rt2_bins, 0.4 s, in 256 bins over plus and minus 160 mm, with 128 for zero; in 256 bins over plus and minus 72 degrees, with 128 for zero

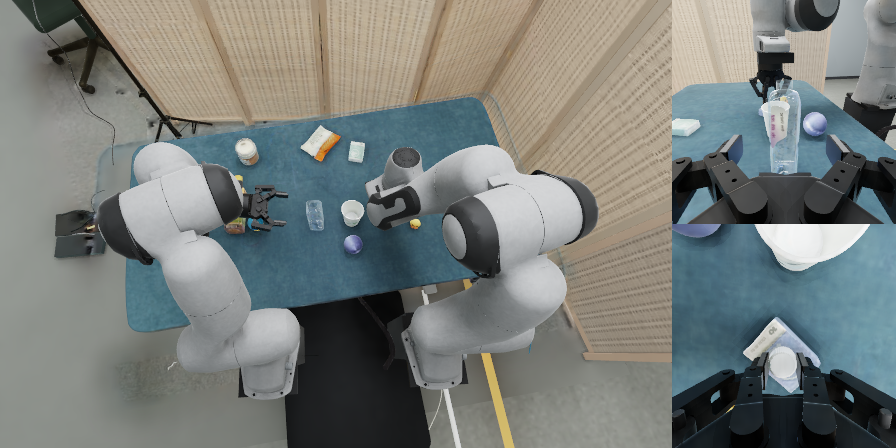R 409 -153 46, 0 0 -100, 97 25 0, 27. L 389 181 132, -6 -98 -21, -100 6 0, 85. Camera -37 44 1114, 35 -2 -94, -5 -100 0

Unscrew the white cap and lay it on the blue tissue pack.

0 129 128 128 128 128 127 116 128 128 128 128 128 128 0
